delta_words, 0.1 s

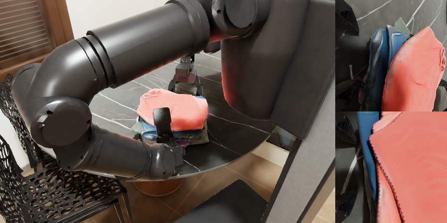R 75 651 912, -4 99 -15, -96 0 26, 92. L -29 630 601, -13 68 72, 98 0 18, 92. Camera 655, 0 60 80, 100 0 0

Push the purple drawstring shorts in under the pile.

R down 1 near 4 tipnear 1 L right 8 up 2 away 15 tipaway 0
